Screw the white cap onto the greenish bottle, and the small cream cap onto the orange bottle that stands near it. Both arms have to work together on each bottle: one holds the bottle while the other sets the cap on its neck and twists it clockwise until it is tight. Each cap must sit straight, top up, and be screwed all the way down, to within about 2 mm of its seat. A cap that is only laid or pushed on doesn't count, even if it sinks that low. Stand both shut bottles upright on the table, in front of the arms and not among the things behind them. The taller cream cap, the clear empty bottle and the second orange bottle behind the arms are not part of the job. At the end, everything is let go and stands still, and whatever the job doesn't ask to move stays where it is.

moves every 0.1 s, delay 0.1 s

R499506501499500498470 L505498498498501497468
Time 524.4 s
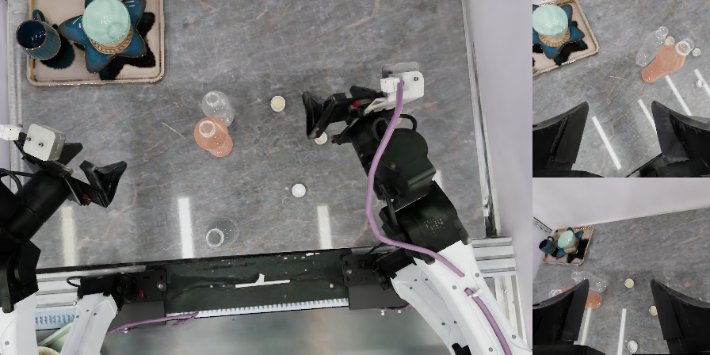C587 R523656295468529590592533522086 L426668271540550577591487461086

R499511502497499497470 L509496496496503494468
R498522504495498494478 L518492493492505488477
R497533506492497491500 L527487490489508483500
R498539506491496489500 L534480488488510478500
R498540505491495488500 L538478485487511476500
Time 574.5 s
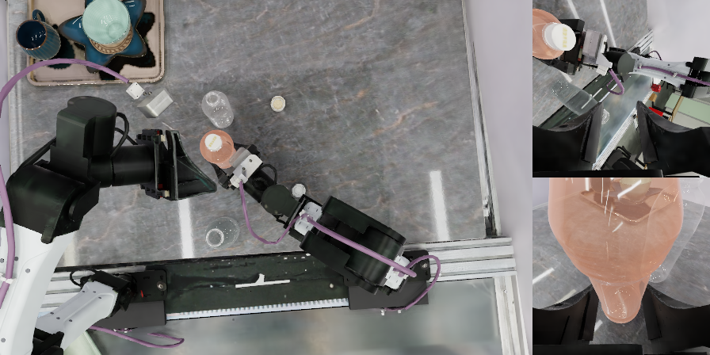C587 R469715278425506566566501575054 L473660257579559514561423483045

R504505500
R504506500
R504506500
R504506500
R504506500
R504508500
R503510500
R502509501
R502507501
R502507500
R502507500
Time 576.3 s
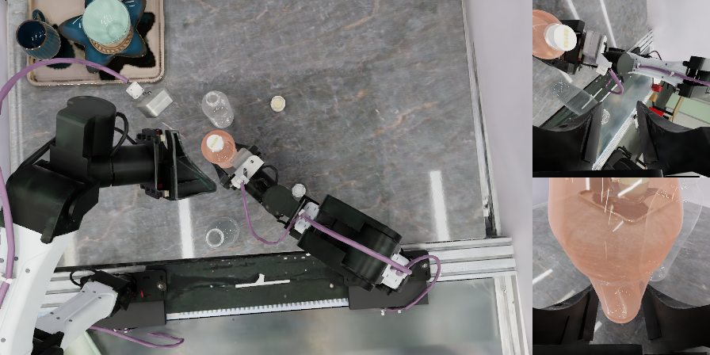C587 R470716278425505566566501575054 L473660257579559514561423482045

R502507500
R502507500
R502507500
R502507500
R502507500
R502506500
R502506500
R501506500
R502507500
R502507500
R502506500
R502507500
R501506500
R502506500
R502507500498500498521 L501497499499500496509
R502506500498500498521 L503495497498500492509
R502506499498500498520 L506491494496500484506
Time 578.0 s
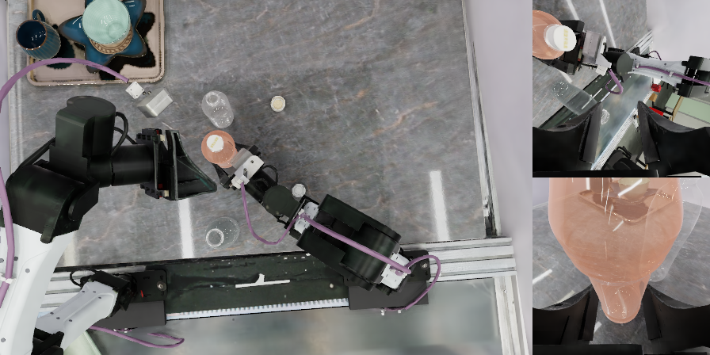C587 R470718278426508566567500575072 L473659258581558514559422482053

R499497499 L508489489493500478500
R500483494501499503500 L510486486491501474500
R505475490501499503500 L512481487491502471500
R512467483500499503500 L513479488491502470500
R514452481500499504500 L512478489491503469500
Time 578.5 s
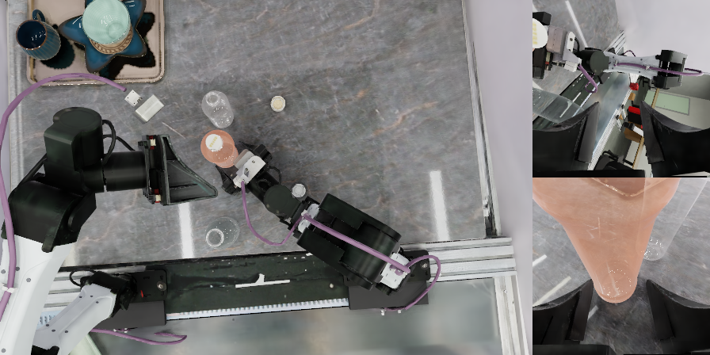C587 R476724276428519566567497574074 L476655254593534511535407489054

R515444478499499504500 L511477490492502471500
R516447474496499501500 L510475492494502472500
R513461477495498499500 L508477494496502477500
R517479478490497493500 L508476493496502476500
R522495480486495487500 L508475492495502474500
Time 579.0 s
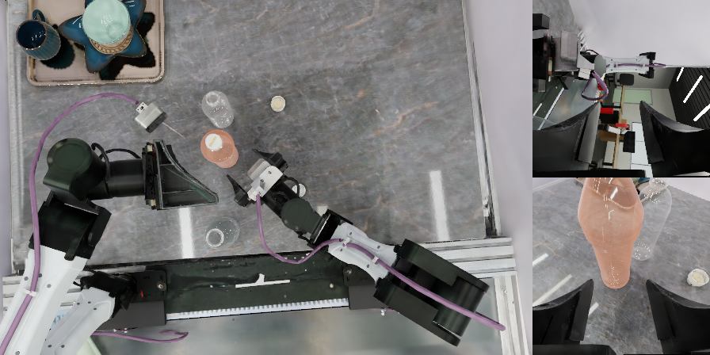C587 R484706269428520566567497574074 L478650252599505509505400496054

R527505480483493482500 L508479491495501477500
R527502482482491482500 L507480491496501480500
R524501483482490481500 L505484496497500486500
R521500482482488481500 L503491501496498491500
R521499480482486481500 L503497504495497495500
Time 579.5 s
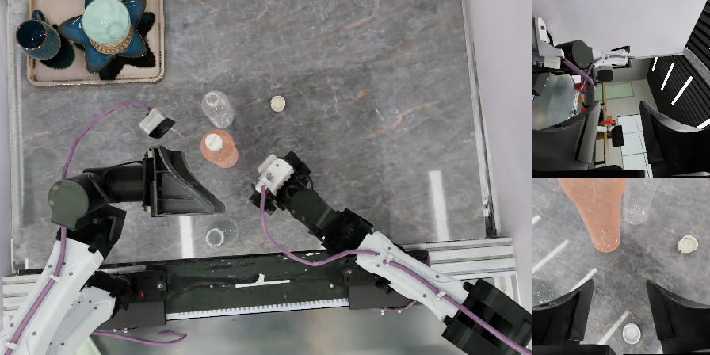C587 R497712265436552556563495577074 L480644248599485504486401497054

R523497480482486482500 L503502505494496497500
R523494480483486482500 L504506507493496498500
R523492480484486483500 L504507507493496498500
R521493480485486485500 L504508507493496499500
R519497482486488486500 L505509508493496499500
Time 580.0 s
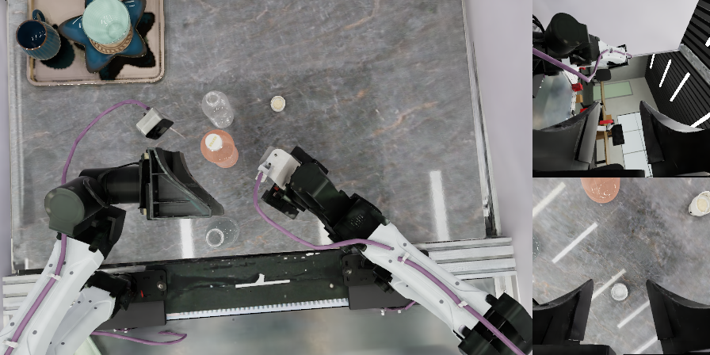C587 R509714260449578536553496585074 L479642247599483503484401496054

R513497485488490490500 L505509508493496499500
R504498489492492495500 L505509508493496499500
R496496495496494501500 L505509508493496499500
R491495499499495504500 L505509508493496499500
R488495502501496506500 L505509508493496499500
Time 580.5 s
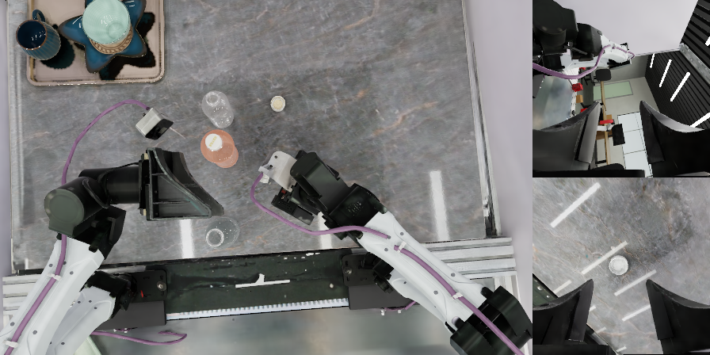C587 R516719256460589522547499588074 L479642247599483504483401496054

R488496502501497506500 L504508508493496499500
R488498502501498506500 L503506508494496499500
R489499502501498506500 L503506507495497499500
R488498502501498506500 L503506507495497500500
R487495503502498507500 L503506507495497500500
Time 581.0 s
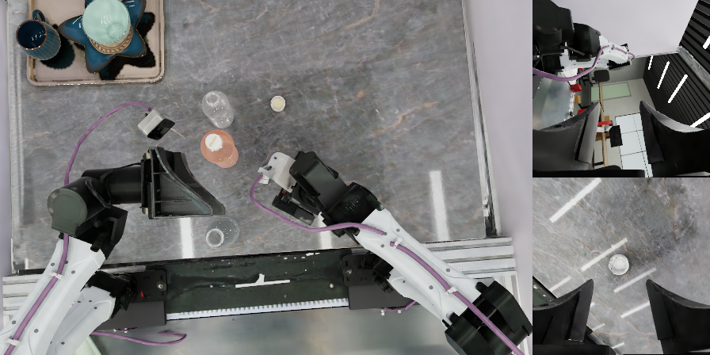C587 R517722255462590520546500589074 L480643247598483504483401497054

R486493504502498508500 L503506506495497500500
R486492504502499508500 L503506506495497500500
R486491504502499508500 L503506506495497500500
R486491503502499508500 L503506506495497500500
R486491503502499507500 L503506506495497500500
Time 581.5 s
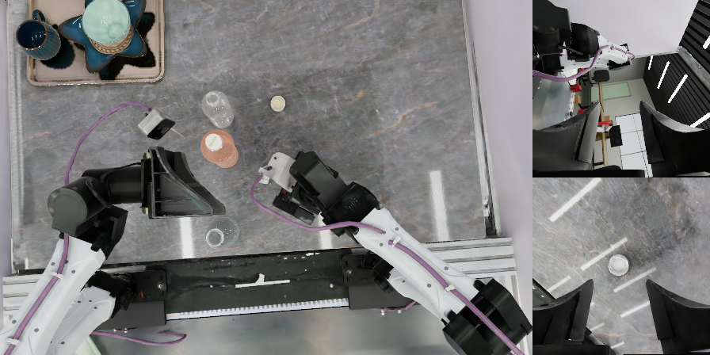C587 R517722255462590520546500589074 L480643248598483505483401497054

R486491503502499507500 L503506506495497500500
R486491503502499507500 L502505505496498500500
R487491503502499507500 L501504504497498500500
R487491504502499507500 L501503503
R488491503502499507500 L500502502
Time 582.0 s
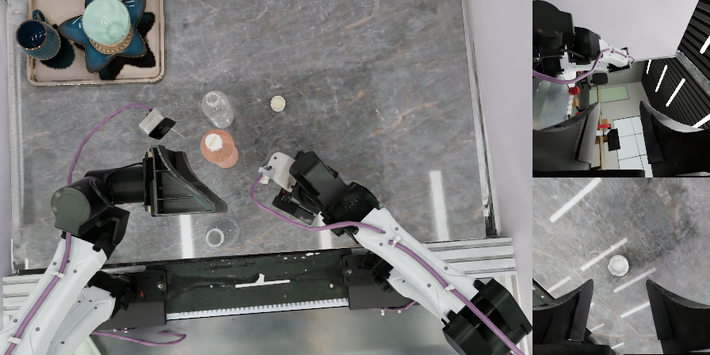C587 R517722256461590520545500589074 L480644249598483508483402500054

R488492503502499507500
R489492502502499506500
R489492502502499506500
R490492501501499506500
R490492502501499506500
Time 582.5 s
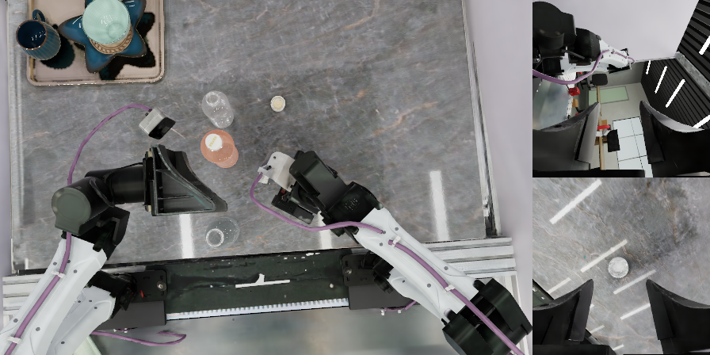C587 R516722256460590520545500589074 L480644249598483508483402500054

R490492502501499506500
R490492501501499506500
R490492501502499505500
R490492502502499505500
R491492502502499505500
R491492502502500505500
R491492502502500505500
R491492502502500505500
R491492503502500505500
R491492503502500505500
R492493502502499505500
R492493502501499505500
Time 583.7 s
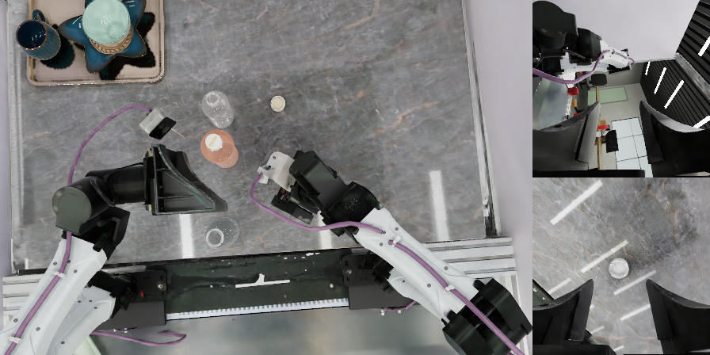C587 R516722256460589520545500589074 L480644249598483508483402501054

R492493501501499505500
R493493501501500505500
R493493501501500504500
R493493501501500504500
R493501502501500504482
